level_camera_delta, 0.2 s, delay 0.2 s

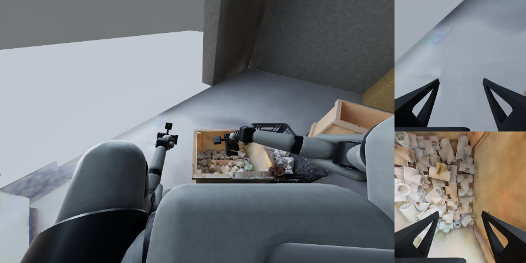R 188 582 401, -9 99 14, 5 -14 99, 89. L -213 618 530, -11 65 75, 98 21 -3, 89. Base. Camera 762, 0 72 69, 100 0 0

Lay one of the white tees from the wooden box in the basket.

R501510499500500500500 L500510499499500500500 B500500500
